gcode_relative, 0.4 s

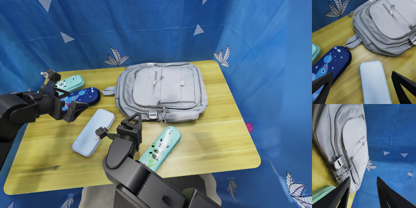R 413 91 150, 92 -25 -30, 29 -8 95, 43. L 477 317 177, 60 -38 -71, -52 -85 1, 99. Base. Camera 217 24 599, 50 1 -87, 1 -100 -1

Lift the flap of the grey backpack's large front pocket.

T1 G91 G1 X0.0 Y0.0 Z0.0 A0.0 B0.0 C0.0 S43.5
T2 G91 G1 X0.0 Y0.0 Z0.0 A0.0 B0.0 C0.0 S100.0
M100 (base) 20.2 -1.1 0.9
